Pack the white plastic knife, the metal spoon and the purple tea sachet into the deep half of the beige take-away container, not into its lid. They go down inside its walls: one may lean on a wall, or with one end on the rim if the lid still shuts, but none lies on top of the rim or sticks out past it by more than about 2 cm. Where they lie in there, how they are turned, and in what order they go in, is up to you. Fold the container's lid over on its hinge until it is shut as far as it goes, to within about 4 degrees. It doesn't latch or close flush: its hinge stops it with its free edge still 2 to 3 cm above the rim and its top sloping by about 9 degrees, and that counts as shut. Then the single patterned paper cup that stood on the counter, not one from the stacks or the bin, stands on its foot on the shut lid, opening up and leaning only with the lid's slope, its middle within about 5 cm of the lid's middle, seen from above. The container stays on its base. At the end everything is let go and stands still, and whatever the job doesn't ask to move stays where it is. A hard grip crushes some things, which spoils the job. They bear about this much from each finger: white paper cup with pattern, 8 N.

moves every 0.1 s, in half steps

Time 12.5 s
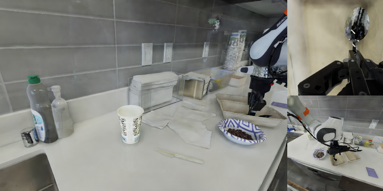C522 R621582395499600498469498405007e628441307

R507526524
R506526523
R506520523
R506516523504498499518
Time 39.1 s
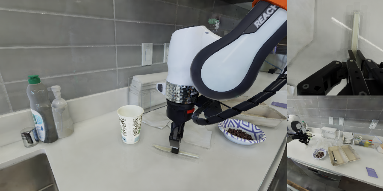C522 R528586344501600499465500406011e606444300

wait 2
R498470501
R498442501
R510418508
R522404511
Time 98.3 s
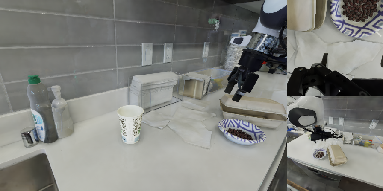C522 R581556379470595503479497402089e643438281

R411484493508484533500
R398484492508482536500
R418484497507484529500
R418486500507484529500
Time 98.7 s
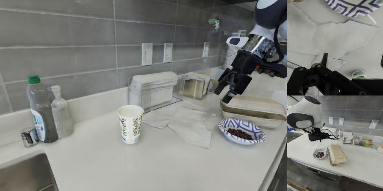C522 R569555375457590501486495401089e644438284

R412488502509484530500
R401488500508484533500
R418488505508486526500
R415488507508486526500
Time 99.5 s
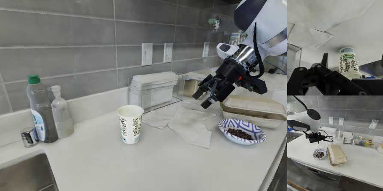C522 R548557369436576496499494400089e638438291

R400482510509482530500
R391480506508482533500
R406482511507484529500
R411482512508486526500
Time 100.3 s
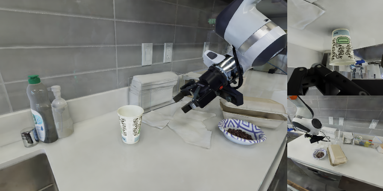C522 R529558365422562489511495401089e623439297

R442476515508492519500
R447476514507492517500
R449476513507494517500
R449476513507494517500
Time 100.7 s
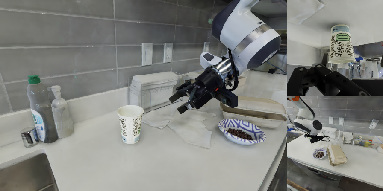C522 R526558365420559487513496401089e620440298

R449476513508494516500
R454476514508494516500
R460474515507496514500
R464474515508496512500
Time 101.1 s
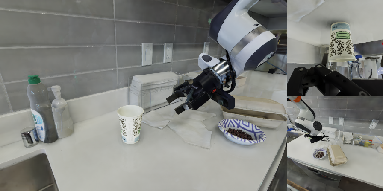C522 R524559365419557486514496401089e618440299

R467474515508496512500
R467472515508496512500
R468472514508496512500
R473478514506498508500
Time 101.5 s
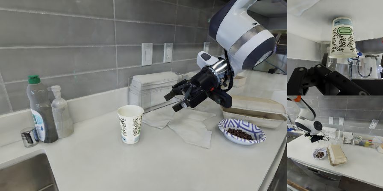C522 R521556366417554487515499401089e617441299

R481488508503498505500
R489496502
hold
hold
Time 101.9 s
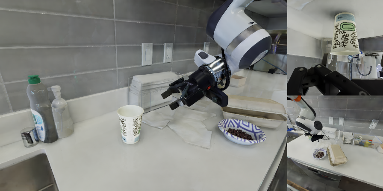C522 R519555367417553486516500401089e616441299

hold
hold
R503498501
R503498501
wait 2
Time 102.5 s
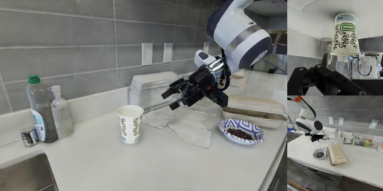C522 R519556367417553487516500401089e616441300

hold
hold
hold
R479518495
R456536491
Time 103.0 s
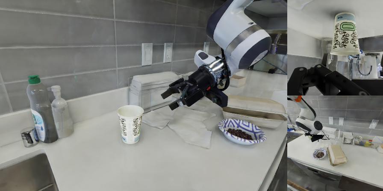C522 R519555367416553487516500401089e616441300

R453542491
R441556492
R432564496
R441554499
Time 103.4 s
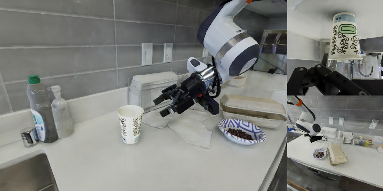C522 R511562364416552486515499401089e608444301

R434558499
R427558499
R438546501
R438544498
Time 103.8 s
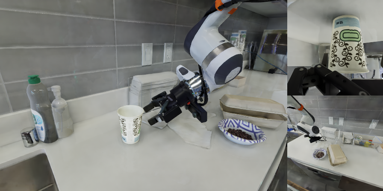C522 R503567363416552486516499401089e599447303

R438540498
R441532499
R443528498
R454524500
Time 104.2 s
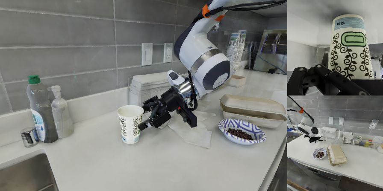C522 R495571361416552486516499401089e593451304

R462520501
R472516505
R479512505
R486510505502502496490
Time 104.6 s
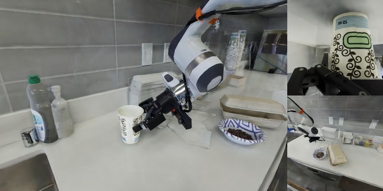C522 R490573361416552485517499401088e590453304

R491508504502504496490
R493508504502504496492
R495508503
R495508503504502495500
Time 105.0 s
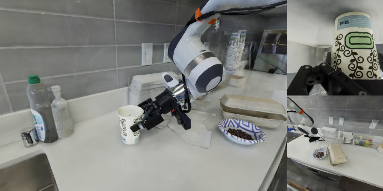C522 R490573361415551486516499401079e589454304

R495508503504502495500
R498506504
R499504503
R502502506
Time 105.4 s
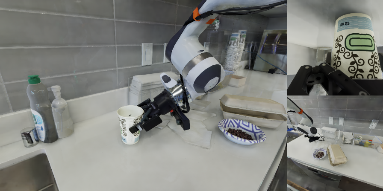C522 R489574361416553487516500401079e588454303

R503500505
R502490503
R501480502
R501468497
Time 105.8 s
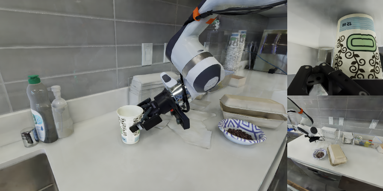C522 R489574362416553488515501401079e589454303

R501456494
R504428492
R505402489
R509368489
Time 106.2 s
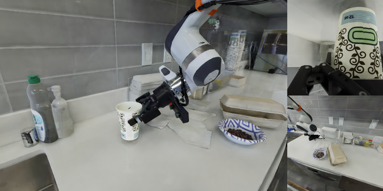C522 R488566364416553489514501401079e592451302

R510346486
R513380484
R516422482
R521468478
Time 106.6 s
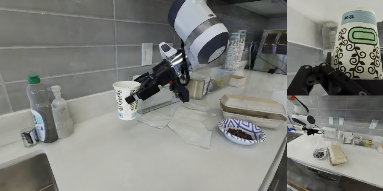C522 R486549364415552489514502401079e601446299

R524498479495496496500
R521506478497496495500
R520502479497496495500
R516496484
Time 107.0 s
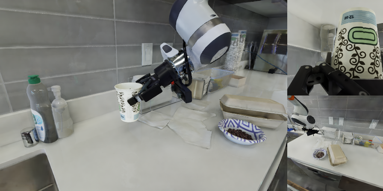C522 R488550363416553488515501401079e602445299

R511490488
R507488493
R502492496
hold
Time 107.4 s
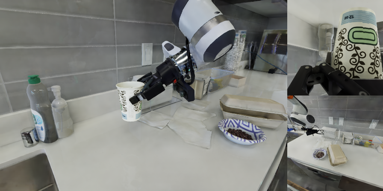C522 R490549362416553487515500401079e604444298

hold
R498504501
R498504501
R497504502
R497504502
R497504502
R497504502
R497504502
R497504502
R497504502
R498504504
R498502504
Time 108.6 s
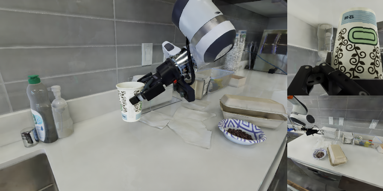C522 R490549361417554487516500401079e604444298

R498500504
R498500504
R498498504
R498498504
R525490515
R553484522498500501500
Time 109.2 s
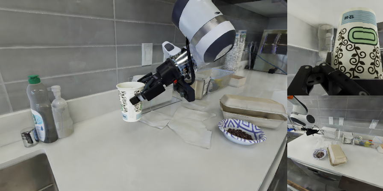C522 R490549362417554487515500401079e604444298

R578478529
R576472519495500503500
R585464508493500507500
R590460501490498507500
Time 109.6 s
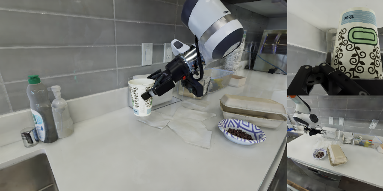C522 R500548370417555490514501401079e609443299

R599460500490496507500
R585464493490496507500
R586464492491498508500
R588464491490498507500
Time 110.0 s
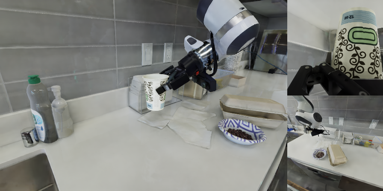C522 R512545374417555489513500401079e616441299

R595464494490496507500
R581466491490496507500
R583468494490496510500
R586470492488496508500
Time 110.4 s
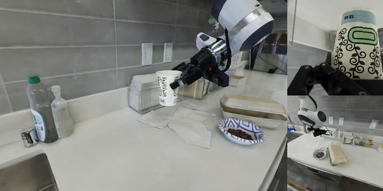C522 R523542378417554488513499401079e623440298

R594472496490498507500
R579474492490498507500
R579474492491498508500
R581476491491496508500
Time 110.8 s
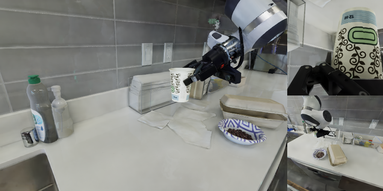C522 R534540381417554488512498401079e628439298

R590478494491496508500
R575480490491496508500
R576480492491498508500
R579482492491496508500
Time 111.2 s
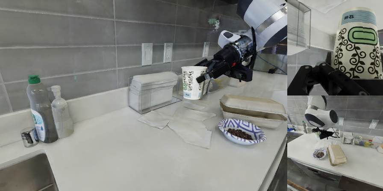C522 R547539385416553488512496401079e632439298

R587482497491496508500
R573482494491496508500
R574480498493496507500
R574480503494496509500
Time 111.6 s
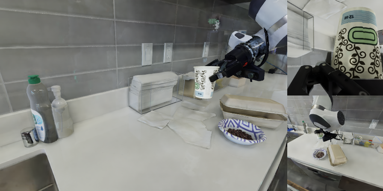C522 R559539388416553487511493401079e634439298

R582480507496494508500
R568484504496494508500
R572488509496494508500
R574494513497494507500
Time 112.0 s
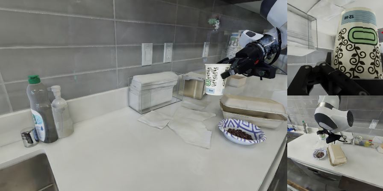C522 R571536391415551487510491401079e636439298

R583498516496494505500
R568498512498494504500
R571498512496492505500
R574496513497492507500
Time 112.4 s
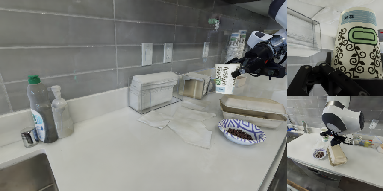C522 R582536394415551487509489401079e634440302

R584496518497492507500
R571498515499492506500
R573498515499492506500
R576498516498492504500
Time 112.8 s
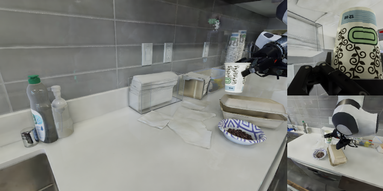C522 R594536398414550486509488401079e631442307

R584498520498492504500
R572496517499492506500
R574496517499492506500
R577496518499492506500
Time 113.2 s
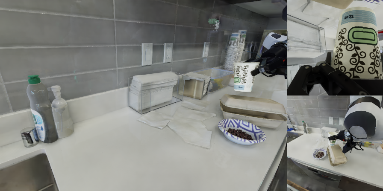C522 R605536402414549485510486401079e629445315

R585494522499494506500
R571494519499494506500
R561512514500494507500
R546526510500494507500
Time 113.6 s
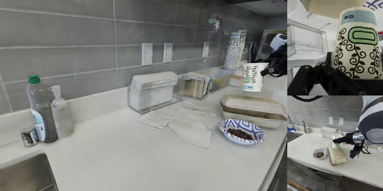C522 R616537405415550484509485402079e628448321

R536534507501494509500
R523526506501494509500
R509520503504496509500
R501514502505496511500
